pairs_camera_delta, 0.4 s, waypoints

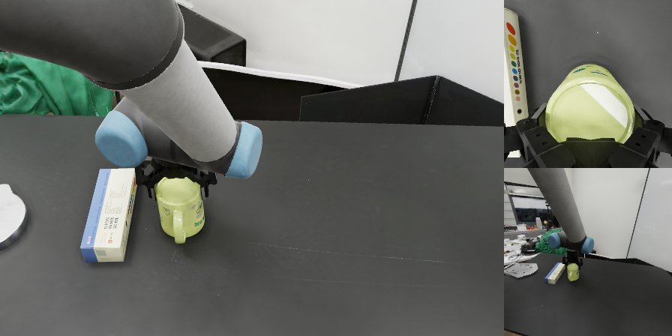R -137 51 1005, -1 72 70, 100 -1 2, 83. Camera 821, 0 -71 -70

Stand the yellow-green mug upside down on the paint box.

position x=-9 y=-33 z=-32 rotation rx=+0.1 ry=+0.0 rz=+0.0 grip=-22
